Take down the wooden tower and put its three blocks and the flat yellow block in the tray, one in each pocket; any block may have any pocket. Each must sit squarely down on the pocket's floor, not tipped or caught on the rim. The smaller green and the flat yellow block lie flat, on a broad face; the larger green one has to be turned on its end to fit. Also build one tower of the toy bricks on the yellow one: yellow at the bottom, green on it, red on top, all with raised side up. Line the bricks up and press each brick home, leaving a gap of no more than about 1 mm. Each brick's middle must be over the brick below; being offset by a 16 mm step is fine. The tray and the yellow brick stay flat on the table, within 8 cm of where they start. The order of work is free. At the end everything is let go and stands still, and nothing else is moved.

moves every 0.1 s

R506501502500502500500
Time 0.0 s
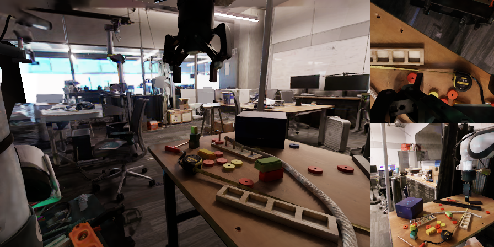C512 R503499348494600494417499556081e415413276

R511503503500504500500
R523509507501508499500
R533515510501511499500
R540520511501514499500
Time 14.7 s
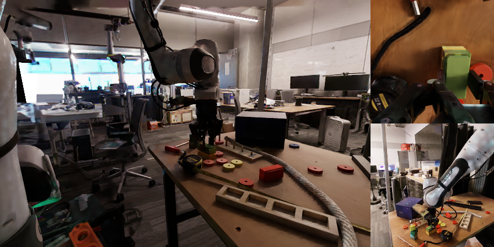C512 R516553404500600501582499557031e458419327

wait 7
R500502500
R500503500
R500505499
R500507499
R499509499
R499511498
R499511498
R499511498
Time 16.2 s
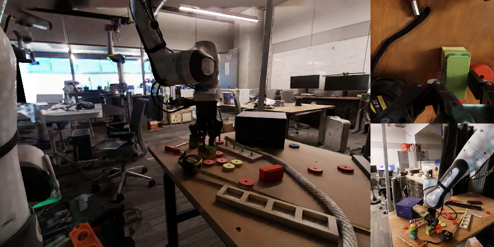C512 R517554404500600501582499557032e458420328

R499511498
R499511498
R499511498
R499511498
R499511498
R499511498
R499511498
R499511498
R499511498
R499511498
R499511498
R499511498
R499511498
R499506498
R499501498
R498501498499500500516
R498501498499500500516
R498501497499500500516
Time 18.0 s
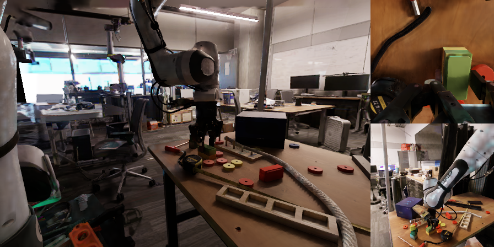C512 R516555403500600501582499557041e458420328

R499499498500499500510
R501496500
R501494500
R501494500
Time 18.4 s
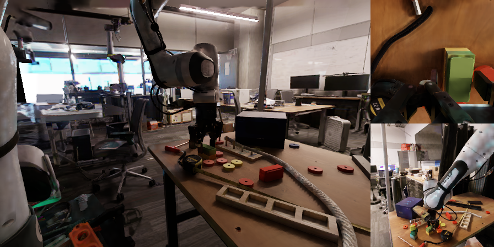C512 R516556403500600501582500557047e458420328

R501494499
R501494499
R500495499
R500497498
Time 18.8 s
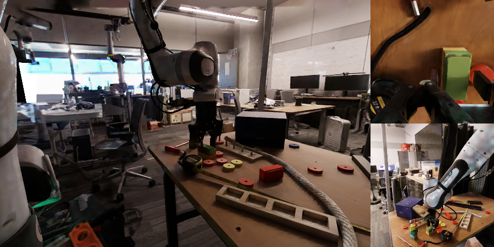C512 R516555404501600502582499557047e458420328

R499499498
R498495498499500501500
R498490498499501501500
R497478503499503501500
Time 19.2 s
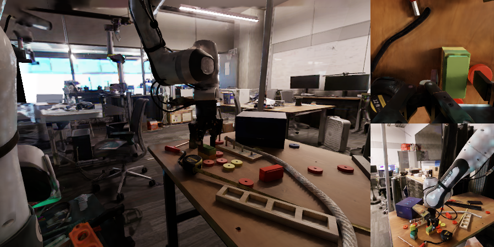C512 R516553404501600502582498557047e457419327

R495468507499505501500
R493463515499506500500
R491461522499508500500
R490465529499508500493
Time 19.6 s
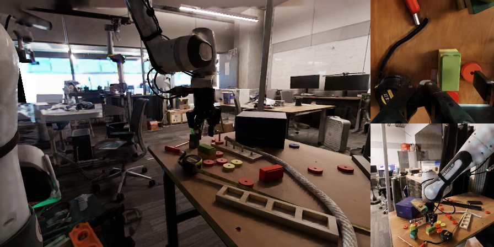C512 R514543407501600502584498554046e454417324

R490470532498508501493
R490476536498508501492
R490480539498508501500
R490486542498509501500
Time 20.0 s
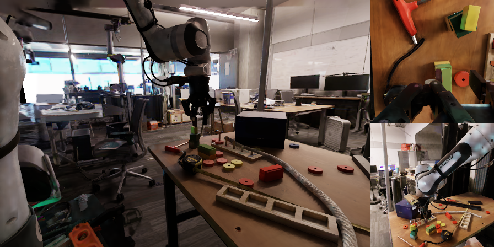C512 R511534416501600502587498549037e452417324

R491493542498508501500
R494499536498507501500
R496506532498506501500
R497509528498506501500
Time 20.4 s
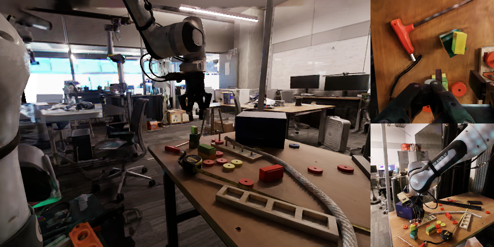C512 R508531424501600502589498546037e453418328

R497510526498505501500
R497510523498505501500
R497509521498504500500
R498507517498504500500
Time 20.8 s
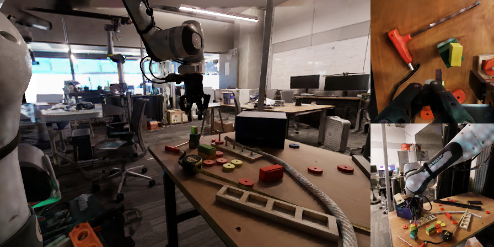C512 R507532429501600502590498544037e453420331

R499509515498503501500
R499510514498503501500
R499512514498503501500
R498512514498503501500
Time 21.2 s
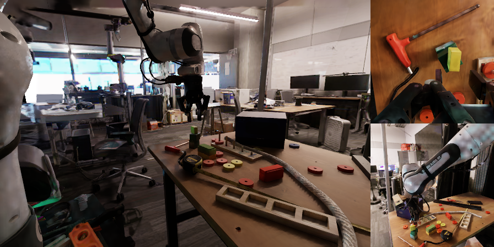C512 R507534430501600502590498543037e454421333

R498510513499503501500
R499508511499503501500
R499506510499503501500
R500506509
